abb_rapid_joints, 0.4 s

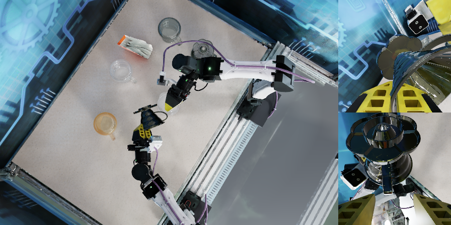R joints 24 85 66 -20 -57 57, 283 -23 259, 4 94 -34, -5 -34 -94, 47. L joints -17 73 35 34 37 34, 332 95 259, 58 -81 -6, -71 -46 -53, 5. Camera 191 149 1394, 7 -14 -99, -84 -54 1
T_ROB_R: MoveAbsJ [24.1,84.8,65.8,-20.5,-57.0,57.0], vmax, fine, tool0;
T_ROB_R: g_MoveTo 47.5;
T_ROB_L: MoveAbsJ [-17.0,72.6,35.2,33.5,37.2,34.3], vmax, fine, tool0;
T_ROB_L: g_MoveTo 4.6;

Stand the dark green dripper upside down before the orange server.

T_ROB_R: MoveAbsJ [27.8,84.9,64.3,-11.6,-52.2,62.0], vmax, fine, tool0;
T_ROB_R: g_MoveTo 47.6;
T_ROB_L: MoveAbsJ [-17.2,72.3,35.0,33.4,36.6,34.2], vmax, fine, tool0;
T_ROB_L: g_MoveTo 0.0;
